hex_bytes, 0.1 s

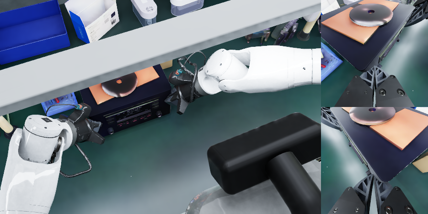R 28 846 495, -61 79 12, 23 3 97, 0. L -188 841 409, 33 78 54, 86 -2 -51, 0. Camera 951, 0 87 49, 100 0 0

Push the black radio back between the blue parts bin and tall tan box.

82F82C8057F98067FEFFF82B7C9801800800800FF0
